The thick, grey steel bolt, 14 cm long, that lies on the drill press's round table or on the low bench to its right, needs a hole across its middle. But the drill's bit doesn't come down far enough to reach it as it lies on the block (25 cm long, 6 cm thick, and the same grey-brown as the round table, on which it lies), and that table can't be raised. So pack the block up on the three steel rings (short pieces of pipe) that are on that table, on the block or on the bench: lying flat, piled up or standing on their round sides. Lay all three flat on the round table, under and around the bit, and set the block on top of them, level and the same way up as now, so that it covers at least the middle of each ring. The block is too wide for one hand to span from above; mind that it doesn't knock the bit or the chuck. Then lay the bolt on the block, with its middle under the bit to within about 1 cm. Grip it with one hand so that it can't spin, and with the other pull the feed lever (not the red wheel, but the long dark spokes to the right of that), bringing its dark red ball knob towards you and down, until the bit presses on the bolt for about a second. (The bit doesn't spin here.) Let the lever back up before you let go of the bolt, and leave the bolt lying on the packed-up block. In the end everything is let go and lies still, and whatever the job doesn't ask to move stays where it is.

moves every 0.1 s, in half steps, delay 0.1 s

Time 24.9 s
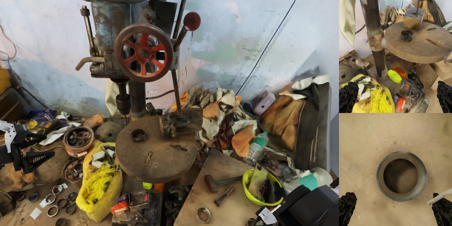C540 R607717321467587536577503563091 L408624350572531562565499424094

R498504533494476491500
R517514527495488489500
R518524516495492489500
R499526496493496496500
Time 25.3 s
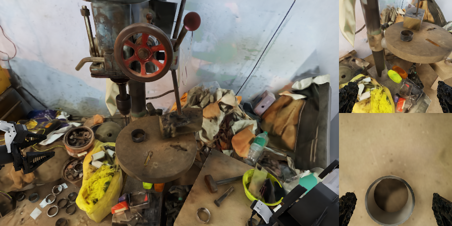C540 R608718328468588535570498571091 L408624350572531562565499424094

R483526482490498500500
R480518478490498500500
R490512484491498498500
R497506488491498498500
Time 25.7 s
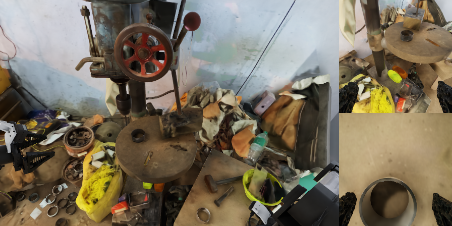C540 R606720327467588534570499571091 L408624350572531562565499424094

R500506490491498498500
R500506490491498498500
R500506490491498498500
R498504492493498498500
R496504493
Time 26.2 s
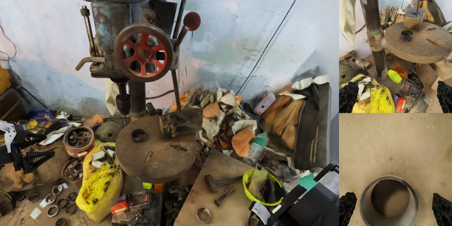C540 R606721326467589532570500572091 L408624350572531562565499424094

R497502495
R497502497
hold
hold
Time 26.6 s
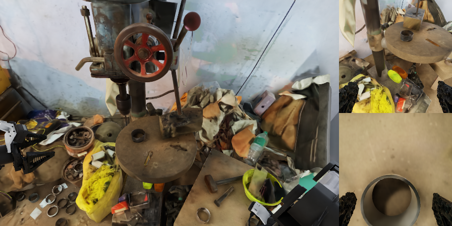C540 R606721326468590531569500572091 L408624350572531562565499424094

hold
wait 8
R500498500500500500460
R500498500500500500460
R500498500500500500468
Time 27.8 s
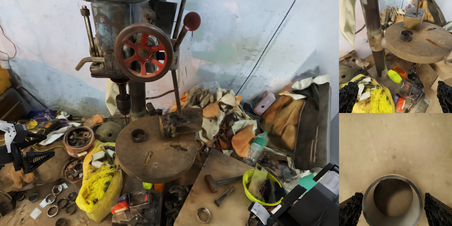C540 R606721325467589530569501572056 L408624350572531562565499424094

R502498501500500500486
R502498501500500500486
R502498501500500500486
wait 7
R520484514505502495490
R537468526509502487490
R541432531512506483490
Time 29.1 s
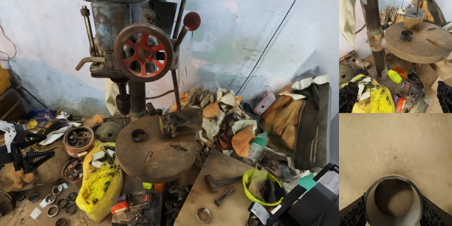C540 R604721324466589530569502572055 L408624350572531562565499424094

R551398539517510477490
R539376556518518473490
R529374573520526466490
R489382579521530470490
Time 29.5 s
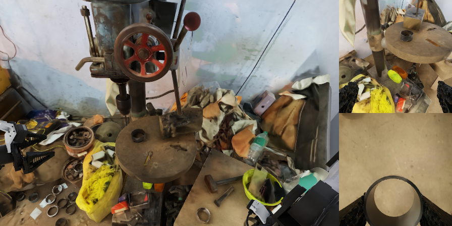C540 R598705323469590530573502568055 L408624350572531562565499424094

R459390574521534476490
R443392570520538481490
R445388576522542482490
R448382587527546483490
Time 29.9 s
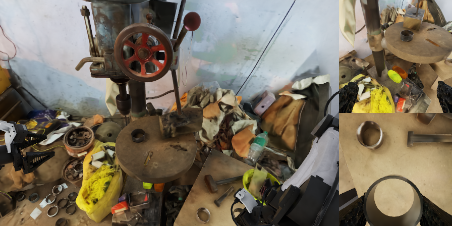C540 R576689323472591529579505561055 L408624350572531562565499424094

R446380598531548484490
R436380599532552488490
R423380596535556493490
R418392576530560495490
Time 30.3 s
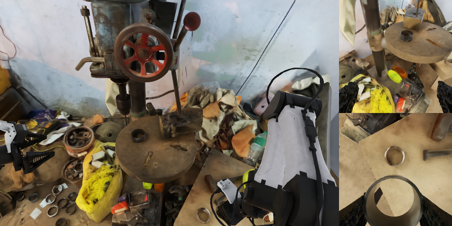C540 R557675323478593530586503552055 L408624350572531562565499424094

R414400559526564496490
R410406560531564492490
R405410567537564493490
R402408570544562493490
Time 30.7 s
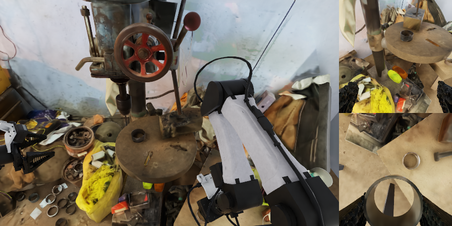C540 R538664321489594532591497542055 L408624350572531562565499424094

R405408557541560492490
R405406549539558492490
R401408548539554492490
R398424561539552492490
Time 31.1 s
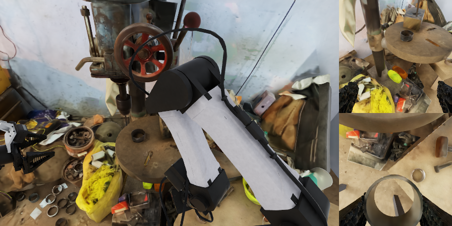C540 R518652324497589546596489527055 L408624350572531562565499424094

R394436570537548493490
R394446588538548495490
R393448599536546497490
R394450611539544499490
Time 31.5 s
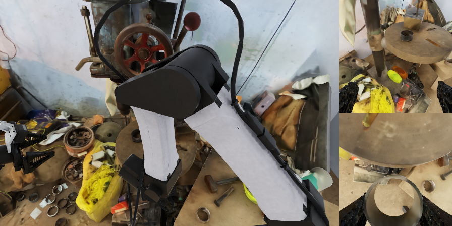C540 R495646334506583556599487509055 L408624350572531562565499424094

R399462614536542497490
R409478607533540492490
R415482604530540488490
R411482607529534493490
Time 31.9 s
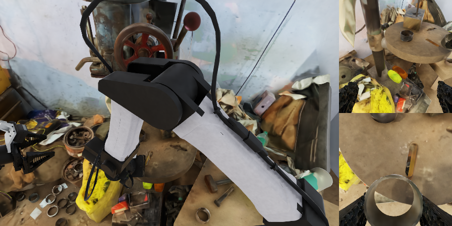C540 R473644351515576563599489490055 L408624350572531562565499424094

R408482610528528497490
R432496614528520505490
R449510616528514512490
R497520604524512506490
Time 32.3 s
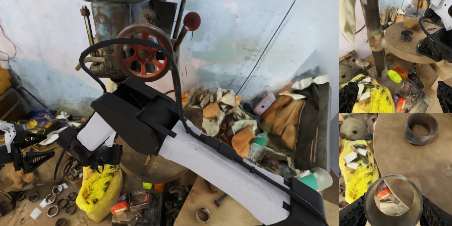C540 R455646364515573567598496482055 L408624350572531562565499424094

R520522596521512501490
R522508571520510499490
R503492555521508501490
R499488537519506501490
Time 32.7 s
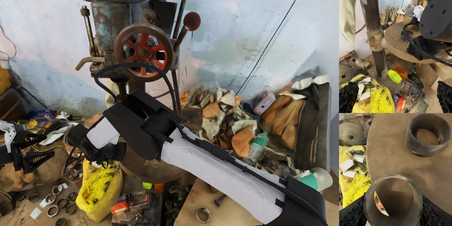C540 R458652372518572567597496478055 L408624350572531562565499424094

R500488533519504501490
R503488530516504500490
R503488530516504500490
R503488528516504500490
R503488528516504500490
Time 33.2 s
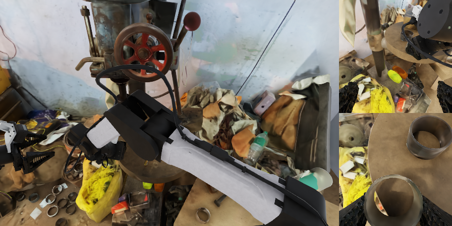C540 R458652372518571568598496478055 L408624350572531562565499424094

R502490526515504500490
R500490525513504503490
R499490519509504504490
R497492513505502505490
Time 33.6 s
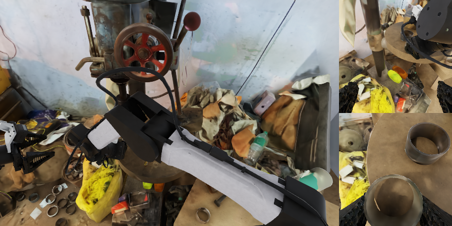C540 R459652375520567571597496477055 L408624350572531562565499424094

R496492507
R495494503
R494494500
R496494499
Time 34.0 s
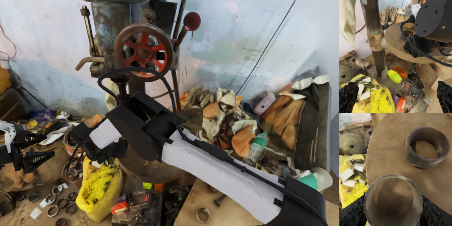C540 R459651376519567572597497476055 L408624350572531562565499424094

R496496499
R498496499
R498496499
R498496499
R498496499
R498496499
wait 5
R500498500500500500537
R500496500500500500537
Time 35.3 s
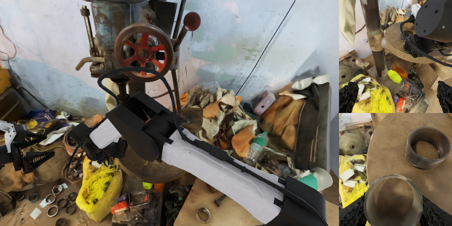C540 R459651376519567572597497476066 L408624350572531562565499424094

R500496500500500500525
hold
R498496500
R498494500
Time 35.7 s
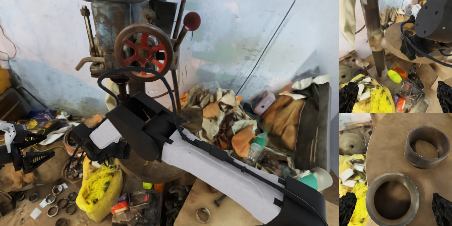C540 R459652376520567572597497476090 L408624350572531562565499424094

R496494501
R496484501502502500500
R497472503
R497468495
R497462488502504500500
R486452468501504506500
R473444449500504510500
R468442423498500515500
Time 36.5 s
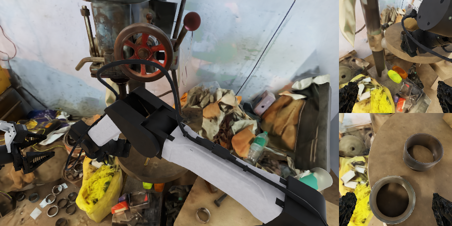C540 R458646373520566572597499475090 L408624350572531562565499424094

R467440411496496517500
R496468396488492517500
R520496390480488519500
R545530384473484515500
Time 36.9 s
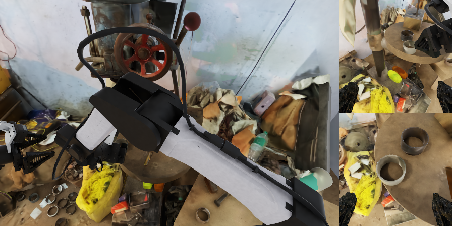C540 R460639357515569570598499480090 L408624350572531562565499424094

R555550381470482514500
R554568387474478513500
R554580394478474512500
R547588410484472512500
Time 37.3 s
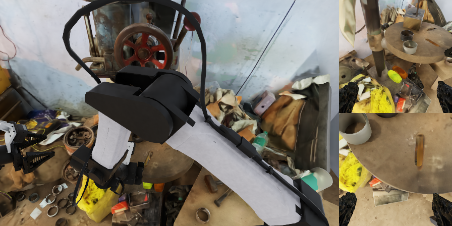C540 R477648339512578562599494489090 L408624350572531562565499424094

R545590423491468513500
R543602433495466512500
R558624434495466505500
R572638432492462500500
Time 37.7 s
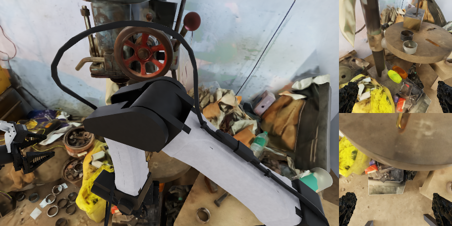C540 R488660329502579562600495503090 L408624350572531562565499424094

R575632436492460500500
R576618450490456502500
R575608463487452505500
R589596486485448506500
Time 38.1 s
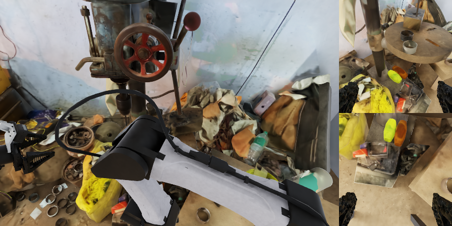C540 R503679321494581558597491522090 L408624350572531562565499424094

R602588505483446504500
R625582504471446499500
R634580491462444495500
R618566503464448503500
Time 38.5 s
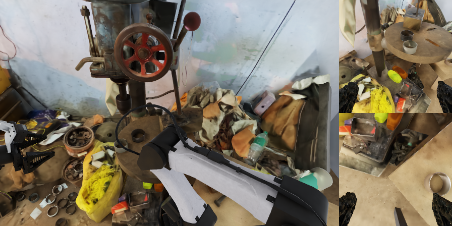C540 R530693324494589545594489533090 L408624350572531562565499424094

R601558518468450512500
R582552513473456517500
R569552489473464515500
R536538479479472514500
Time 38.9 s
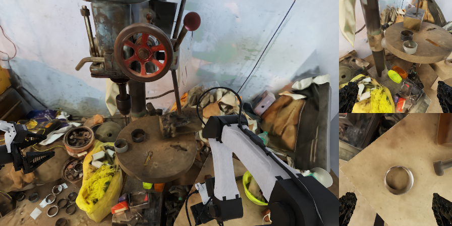C540 R553700333494593536593493536090 L408624350572531562565499424094

R510524483488482511500
R487514483493486512500
R478510485495490514500
R476508485495492514500
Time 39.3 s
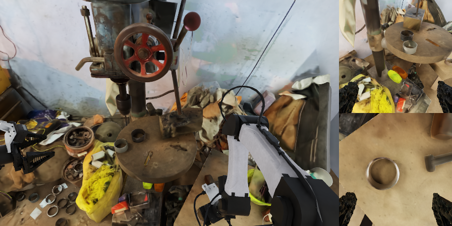C540 R557702333493594532591493541090 L408624350572531562565499424094

R476508485496494516500
R476508485496494516500
R476508485496494516500
R478508485495496514500
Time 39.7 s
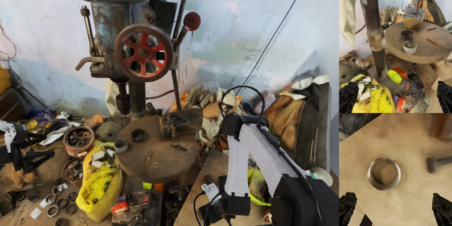C540 R556702333490594532590495543090 L408624350572531562565499424094

R483508484494496510500
R490506484496498507500
R494506485
R499506486
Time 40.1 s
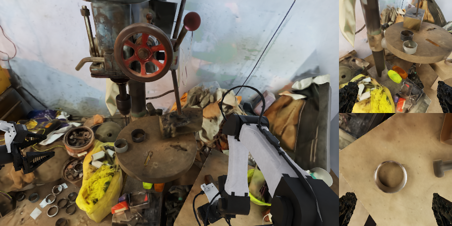C540 R554703333486594531590499544090 L408624350572531562565499424094

R499506488
R500504492
hold
hold
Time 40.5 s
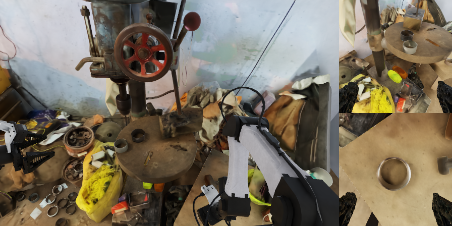C540 R554703331485594530590500544090 L408624350572531562565499424094

hold
R501512487495502497500
R502524475489504497500
R502536475489504497500
R500544477489504497500
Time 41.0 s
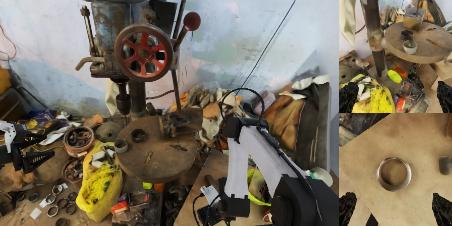C540 R554706330485595529590501544090 L408624350572531562565499424094

R499548502495504495500
R495550522
R494550526499504496500
R495550520
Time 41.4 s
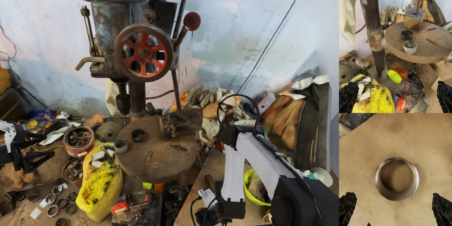C540 R552714334484594529589501545090 L408624350572531562565499424094

R498542509499504496500
R501534504499502496500
R504520499
R504510501
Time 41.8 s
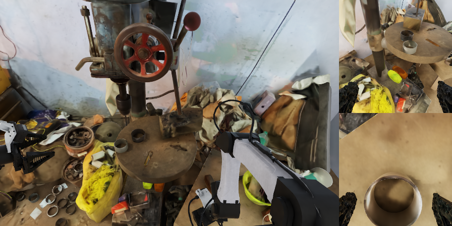C540 R552720336484594530589501545090 L408624350572531562565499424094

R504504499
R504502499
R505502497
R505502497
R504502499
hold
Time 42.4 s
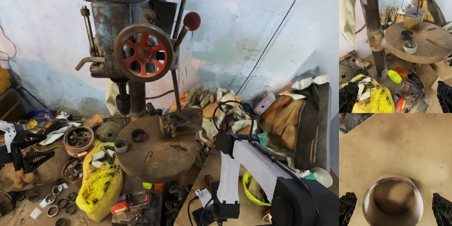C540 R551720336484594530589501545090 L408624350572531562565499424094

hold
hold
hold
hold
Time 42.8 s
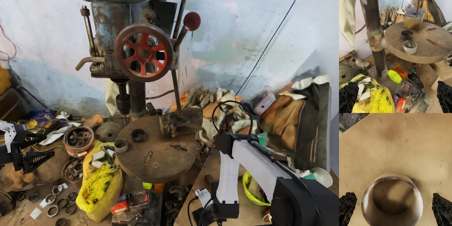C540 R552720336485594530590500544090 L408624350572531562565499424094

hold
R500500500500500500460
R500500500500500500460
R500500500502500500470
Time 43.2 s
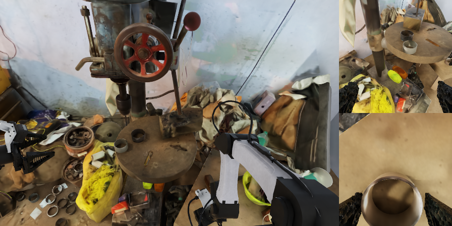C540 R552720336485594530590500544060 L408624350572531562565499424094

R500500500502500500483
R500500500502500500483
R500500502502500500483
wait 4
R503480522508502498490
R505460544516504498490
R503418553522510497490
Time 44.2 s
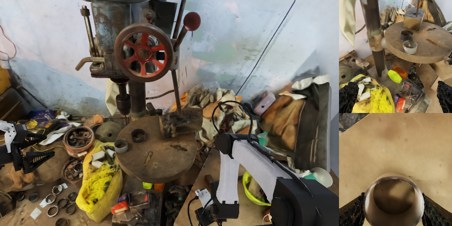C540 R552720335486595530590499543061 L408624350572531562565499424094

R498380566530514497490
R462354569545522499490
R429346571558530500490
R403366524553526499490
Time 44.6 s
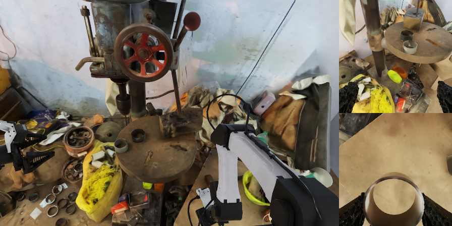C540 R548705331492593536592493539061 L408624350572531562565499424094

R398386480541526498490
R400384480533518502490
R396374495531512507490
R390358523524504515490
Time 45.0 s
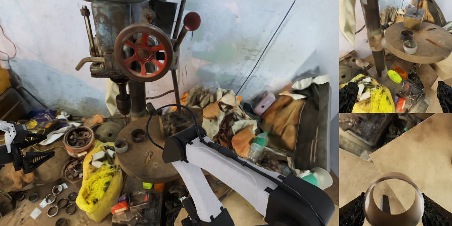C540 R533691317495590543588484544061 L408624350572531562565499424094

R388352532515494519490
R408352529502488518490
R431356519493484514490
R436362516487480514490
